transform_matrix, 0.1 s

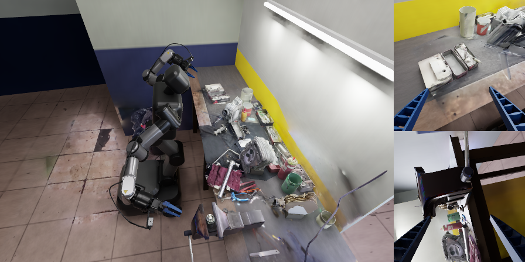R 2 -734 66, 89 -41 -21, -13 21 -97, 101. L 245 417 223, 78 -30 -55, -37 -93 -2, 101. Camera 36 -1163 1060, 10 71 -70, 99 -14 0
right matrix: -0.440 -0.133 0.888 0.002 -0.888 0.214 -0.408 -0.734 -0.135 -0.968 -0.212 0.066; gripper: 0.101
left matrix: 0.506 -0.372 0.778 0.245 -0.216 -0.928 -0.303 0.417 0.835 -0.015 -0.550 0.223; gripper: 0.101

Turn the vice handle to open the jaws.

right matrix: -0.649 -0.050 0.759 -0.002 -0.735 0.303 -0.607 -0.815 -0.199 -0.952 -0.233 0.018
